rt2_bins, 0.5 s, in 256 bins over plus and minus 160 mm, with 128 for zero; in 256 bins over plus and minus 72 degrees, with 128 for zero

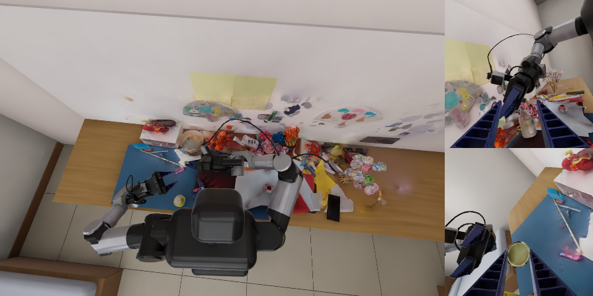R 339 164 230, 10 97 -22, 62 -23 -75, 31. L 251 219 278, 30 -88 37, -90 -39 -21, 51. Camera 66 -43 1244, 34 2 -94, 2 -100 -1

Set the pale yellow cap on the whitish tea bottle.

0 121 116 170 174 158 130 197 167 106 146 121 108 125 131
